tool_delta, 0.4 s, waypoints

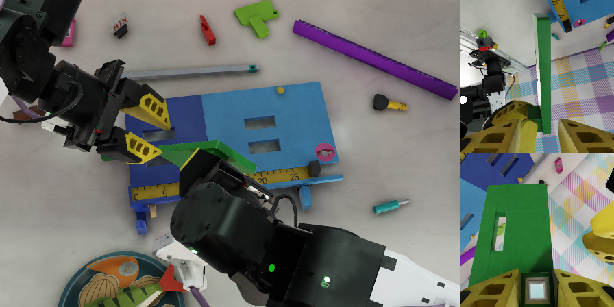R 1 610 253, -29 54 79, -72 -66 18, 22. L -63 603 288, 78 61 -15, 31 -16 94, 27. Camera 859, 4 91 41, 100 -4 0

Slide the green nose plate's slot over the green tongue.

R500504486500492490478 L500500500500500500499
